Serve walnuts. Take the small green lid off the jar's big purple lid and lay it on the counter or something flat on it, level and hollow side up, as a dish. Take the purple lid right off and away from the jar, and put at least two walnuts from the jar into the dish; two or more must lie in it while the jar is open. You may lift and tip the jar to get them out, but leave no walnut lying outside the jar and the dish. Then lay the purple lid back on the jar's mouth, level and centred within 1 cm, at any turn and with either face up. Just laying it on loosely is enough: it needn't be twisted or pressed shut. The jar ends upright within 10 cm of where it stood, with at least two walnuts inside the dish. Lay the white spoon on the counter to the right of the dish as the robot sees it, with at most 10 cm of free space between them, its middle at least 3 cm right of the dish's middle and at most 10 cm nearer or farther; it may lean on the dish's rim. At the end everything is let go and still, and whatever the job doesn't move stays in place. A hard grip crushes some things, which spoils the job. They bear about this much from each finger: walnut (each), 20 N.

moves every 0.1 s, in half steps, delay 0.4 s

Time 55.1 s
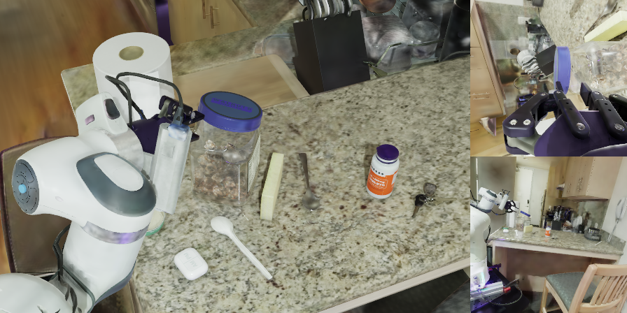C545 R486677447556536574476593473032e455637284

R501502496
R498504496
R498504496
R497502497
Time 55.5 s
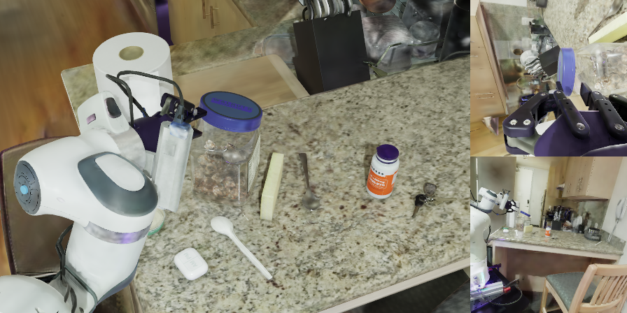C545 R487675447557534575477594474032e454638284

R497502497
hold
hold
hold
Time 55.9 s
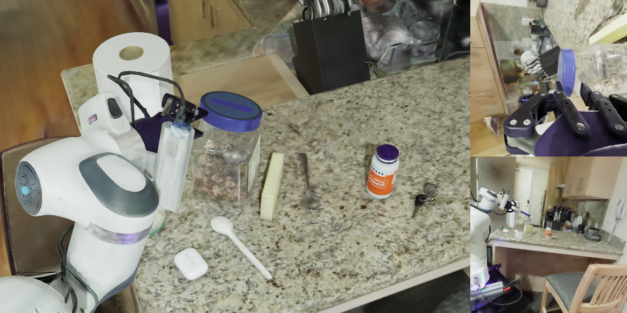C545 R488676447557534575477594474032e454638284

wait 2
R507508511
R516514521500500500500
R521518531
R523520538
R522522539
R515520538
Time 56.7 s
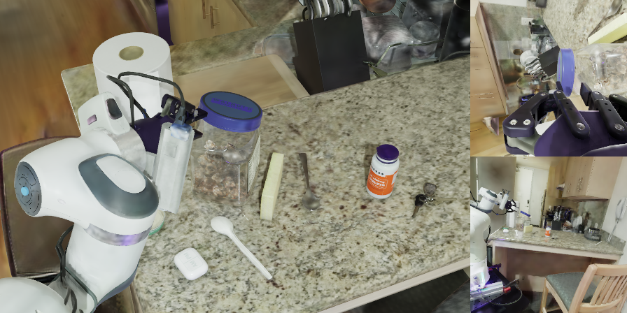C545 R488676447557534575477594474032e454638284

R510518537
R506514536
R500510531
R497506526
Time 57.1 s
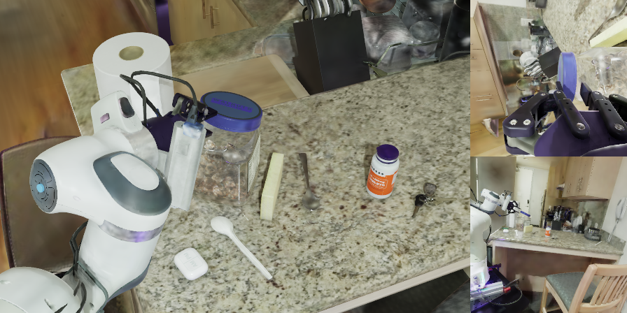C545 R492677449557534575477594474032e453639287

R492504522
R490506518
R490506518
R490506518
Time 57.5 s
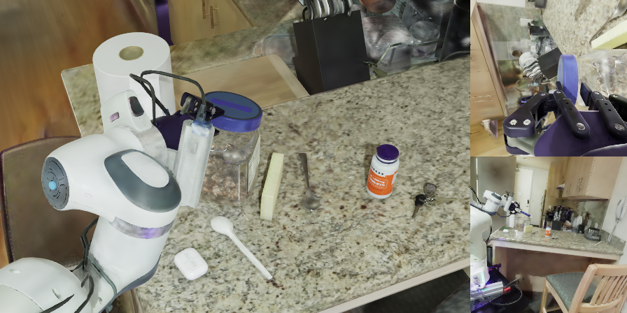C545 R495679452557535574477594474032e453639291

R494506516
R495506512
R498506506
R499506502
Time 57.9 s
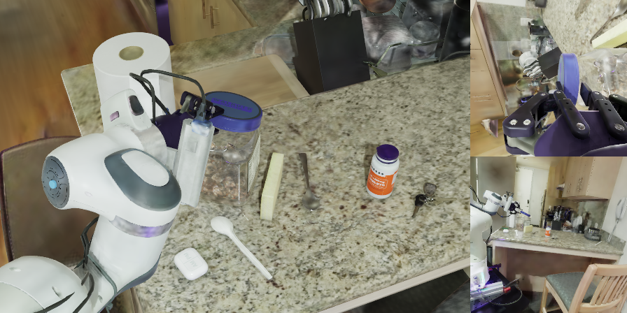C545 R494679453557534575477594474032e452639292

R500506497
R498504496
R498504496
R498504496
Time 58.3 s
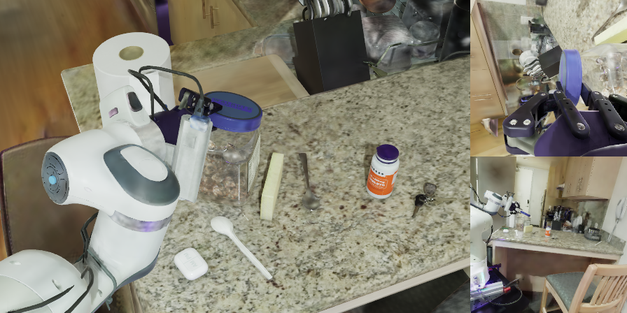C545 R494679455557534575478594474032e452639294

R498504496
R499504494
R499502494
R501502496
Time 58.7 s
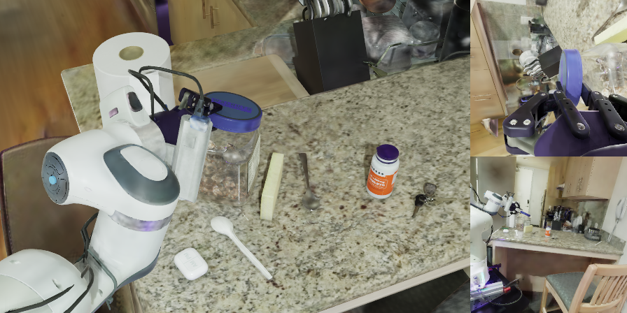C545 R494679455557534575477594475032e452640294

R501502496
R501502496500500500467
R501502496500500500467
R501502496500500500470
R503498497500500500478
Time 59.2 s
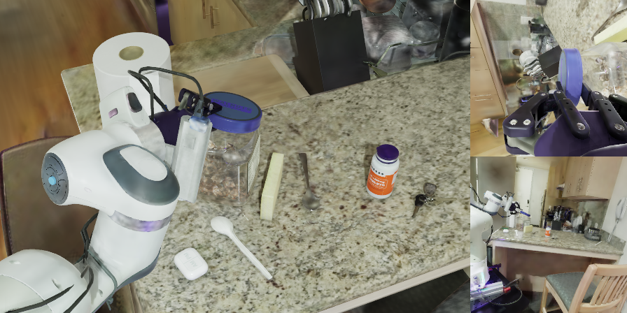C545 R493680455557534575477594475032e452640294

R503498497500500500478
R503498497500500500478
hold
hold
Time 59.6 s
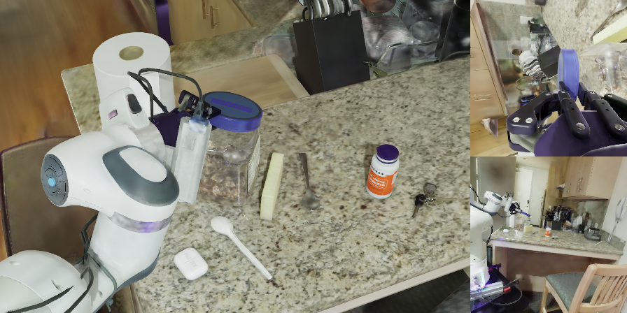C545 R493680455557534575477594474022e452640294

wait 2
R503484503
R505470504
R503446503
R502426501
R496406489498502512490
R492392478498502524490
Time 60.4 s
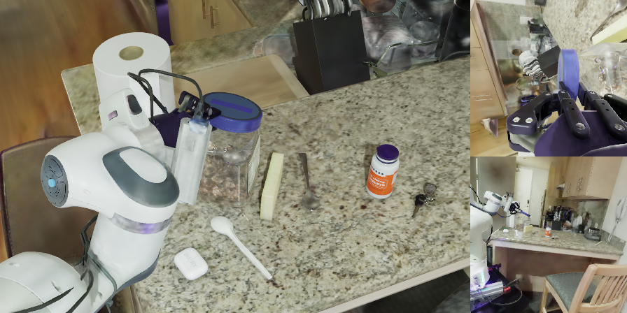C545 R493680455557534575477594475022e452639293

R492406462497504557490
R494430451495504584490
R502458444491506604490
R507480441489506613490
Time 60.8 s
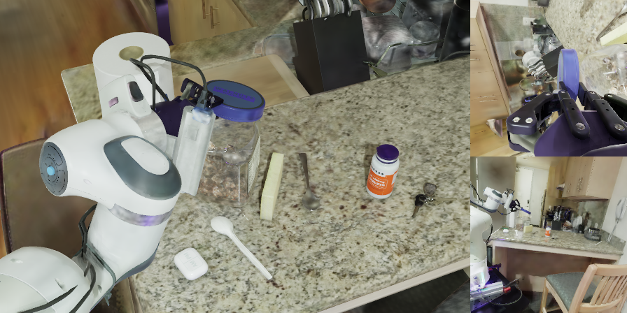C545 R494671453556534575474594477022e456635290

R519498440488510615490
R526504441488516615490
R543508439487524609490
R555504437485530605490
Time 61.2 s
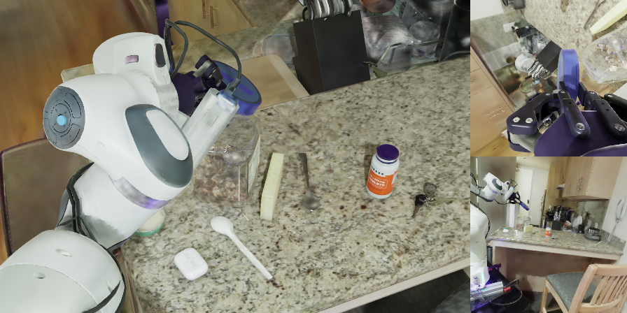C545 R495658445542552574438577482022e472621281

R568504434485534602490
R572514430485536602490
R580530432487534603490
R589540434491532604490e576498465
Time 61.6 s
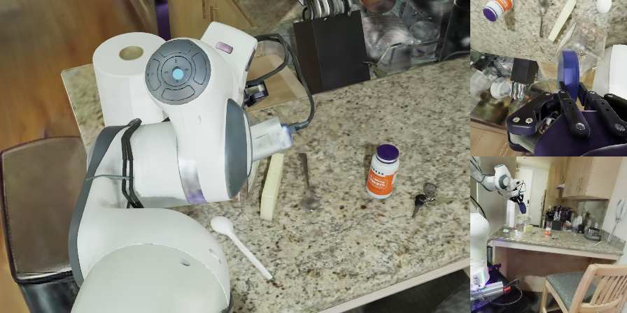C545 R503661436512573567404526489022e494610275

R600548443498528600490e582496477
R607552453505526598490
R609556463508524593490
R612558471511524590490
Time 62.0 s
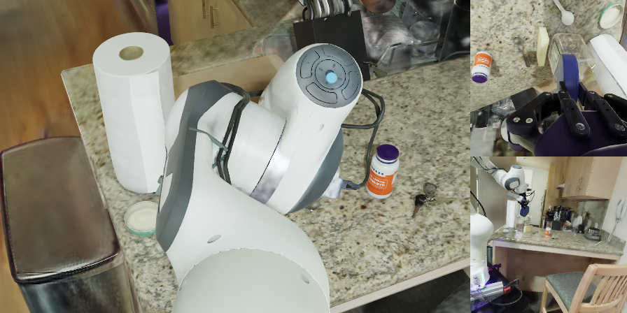C545 R516668426484579559404472510022e506607272

R608564480513522581490
R604570488515520575490
R589582499517516558490
R579592506517514545490
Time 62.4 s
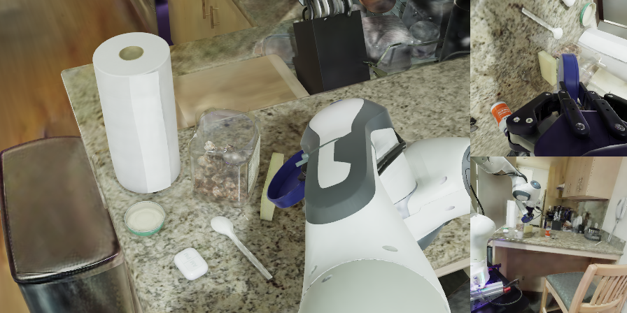C545 R533683417456566561433430527022e518605273

R560586516515510526490
R546574526515506513490
R537548534516504503490
R533526538514502499490
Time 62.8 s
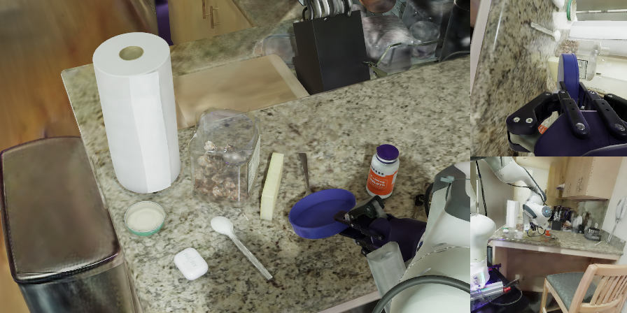C545 R545701410441544567469410532022e527603286

R533500538514502496490
R533490533512502495490
R530482530511502493490
R529476527511504493490
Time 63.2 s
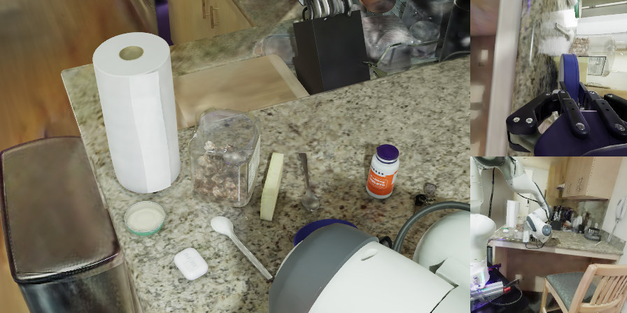C545 R548717408438537569480407531022e533603304

R529474527511504493490
R529474527511504493490
R526474525511504493490
R519476518508502496490
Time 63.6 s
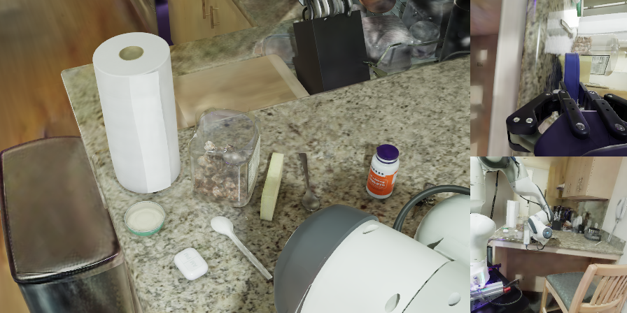C545 R548719409438536569481407531022e534604310

R509482511507502498490
R503488505
R498494499
R497496497
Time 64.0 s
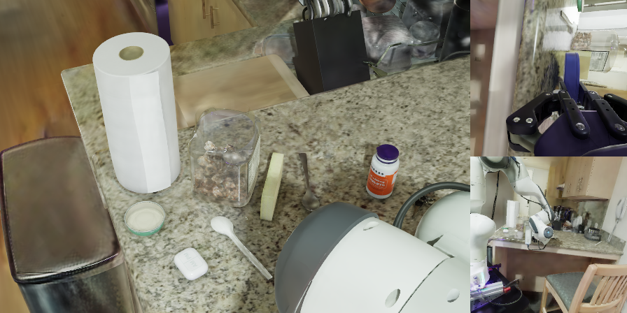C545 R551718412439535571479407528022e535604310

R495496496
R495496496
R495496496
R495496496
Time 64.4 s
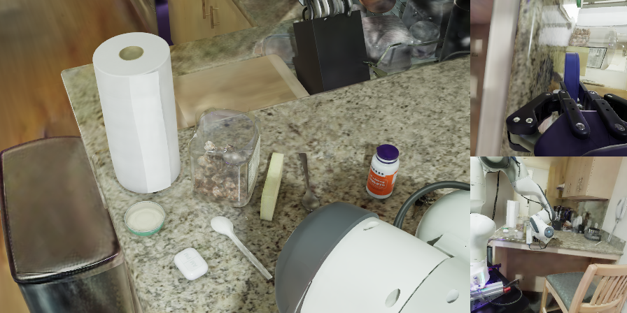C545 R553717413440535572478406527022e535604310

R495496496
R497498497
R497498497
R497498497
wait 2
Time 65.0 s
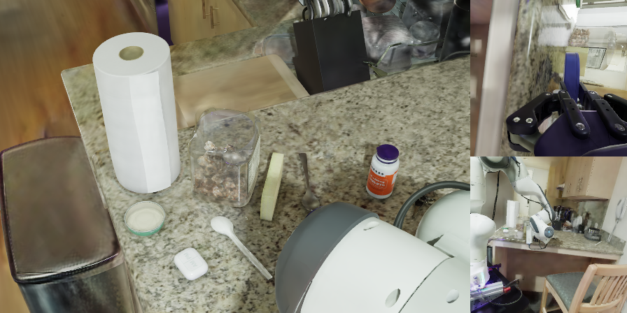C545 R552717413440534572478406526022e535604310

hold
hold
hold
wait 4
R503502500498500499514
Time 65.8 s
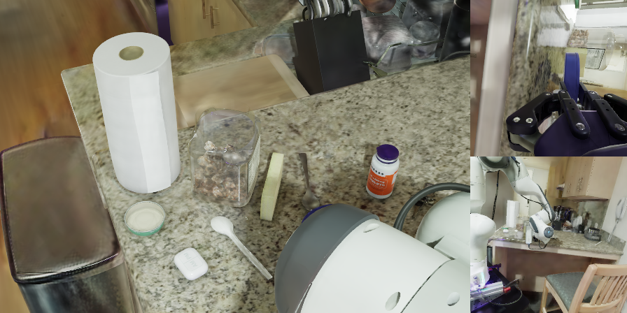C545 R552716413440534572478406526022e534604310

R503500500498500499508
R503500500498500499508
hold
R500512503488500490500
R499524504475500480500
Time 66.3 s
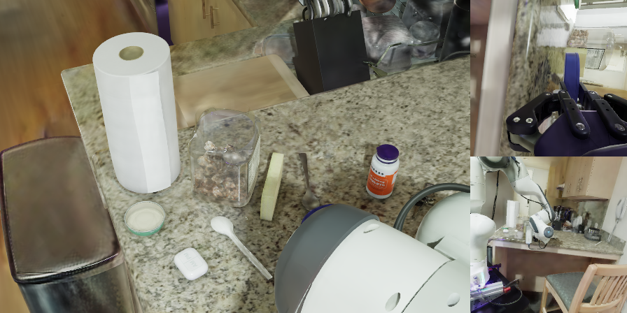C545 R552716413440534572478406526025e534604310

R497524497470498477500
R496518492468496479500
R509506476477498486500
R522500464486498491500
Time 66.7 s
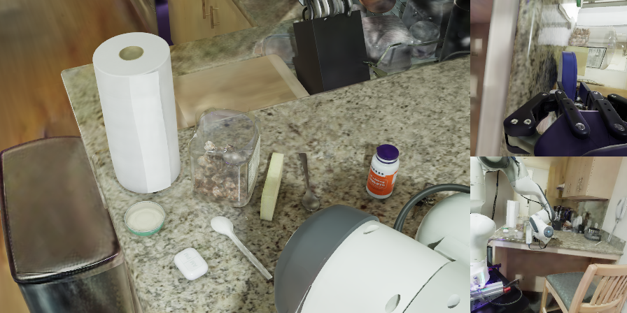C545 R553717413441537572476407528029e534604309

R521462463488494483500
R518426463486488470500
R489390475485470449500
R459368487488456433500
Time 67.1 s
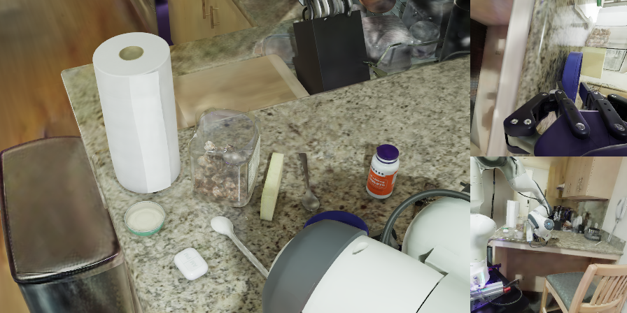C545 R554720412445551566466414538029e532603304

R422390503494440422500
R400424510500430416500
R388466513498420418500
R383498512497414419500
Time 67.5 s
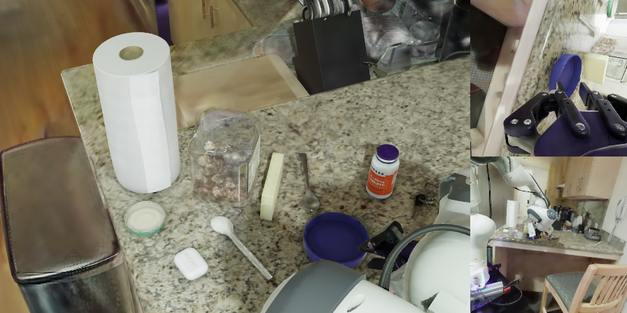C545 R556712407449565556448424539029e529603293

R379520511496410424500
R380528512496404429500
R392534511496406439500
R403536513494410448500
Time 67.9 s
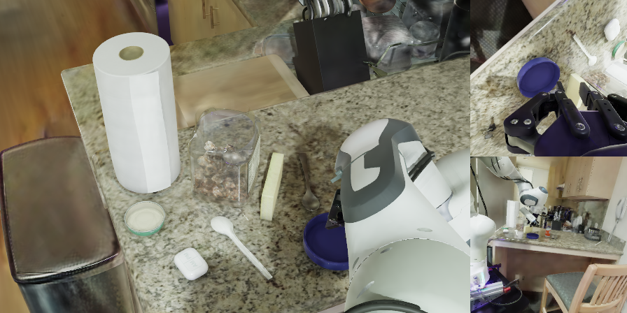C545 R541698408462583540412454511029e522604278

R429534516494428461500
R448530519493444471500
R472524521494464482500
R489516519493480489500
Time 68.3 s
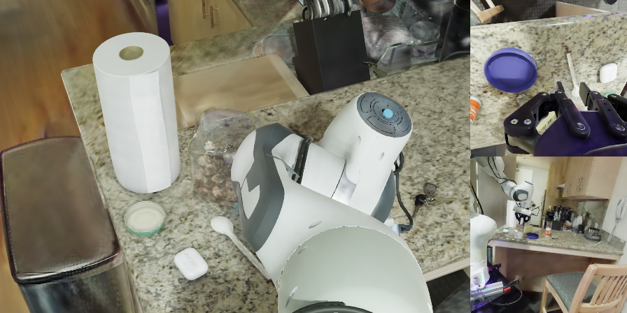C545 R524700408477594526405484473029e519604278

R497512519495488493500
R499510517495492496500
R498508514495494496500
R498508514495494496500
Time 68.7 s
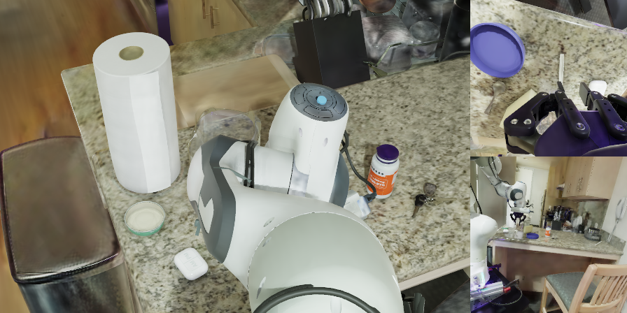C545 R514704408486597519417499445029e518603281

R498508512495496496500
R496506507
R497504503
hold
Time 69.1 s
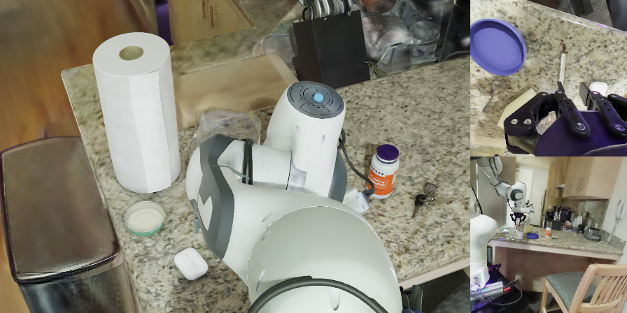C545 R514704409487597519418500443029e518603283

R501498496
R502496494
R502496494
R502498494
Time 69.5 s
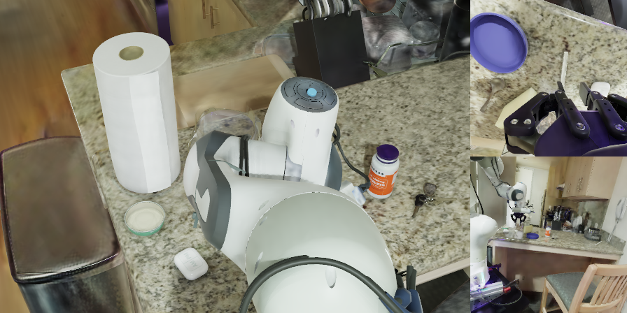C545 R513705411488598517419500441029e518603286

R504498495
R503498497
R501498496
R501498496
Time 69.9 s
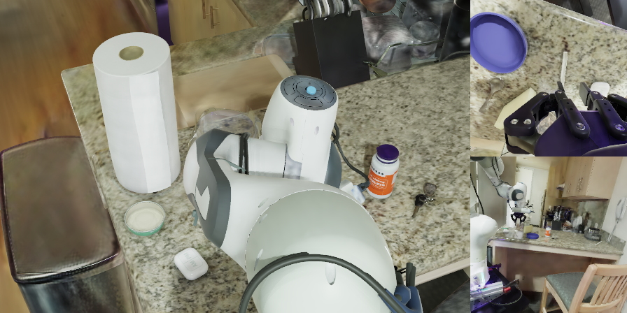C545 R513705410488598516419500441029e518602287

R498498496
R498498496
R500500497
hold
R501504496
R500504497
